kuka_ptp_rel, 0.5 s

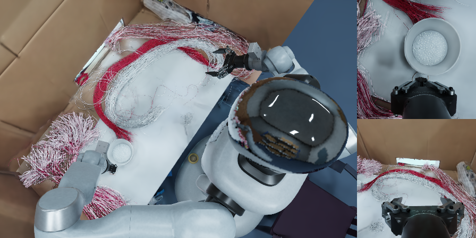R joints -107 82 74 136 13 -33 -47, 303 -317 232, 80 24 -56, 27 -96 -2, 101. L joints -43 -57 128 -90 -77 25 14, 418 294 12, -1 0 -100, -93 -38 0, 2. Camera 108 173 1230, 15 -20 -97, -82 -57 -1

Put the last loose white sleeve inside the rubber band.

L: PTP_REL {A1 -1.34, A2 -0.74, A3 1.39, A4 -0.62, A5 -1.07, A6 -0.62, A7 0.08}
L: GRIP(17.4)
